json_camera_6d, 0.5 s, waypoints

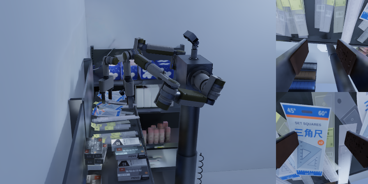R -227 57 2022, -1 94 34, 42 -31 85, 83. L -48 74 1662, 6 93 37, -19 -36 92, 50. Camera 793, 0 -94 -34
{"right": {"position": [-0.227, 0.057, 2.022], "rotation": [-0.907, -0.149, 0.393, 0.421, -0.307, 0.854], "gripper": 0.083}, "left": {"position": [-0.048, 0.074, 1.662], "rotation": [-0.981, 0.127, -0.149, -0.186, -0.357, 0.915], "gripper": 0.050}}

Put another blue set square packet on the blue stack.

{"right": {"position": [-0.227, 0.077, 1.993], "rotation": [-0.876, -0.171, 0.451, 0.483, -0.295, 0.825], "gripper": 0.084}, "left": {"position": [-0.048, 0.076, 1.665], "rotation": [-0.982, 0.127, -0.143, -0.180, -0.359, 0.916], "gripper": 0.049}}
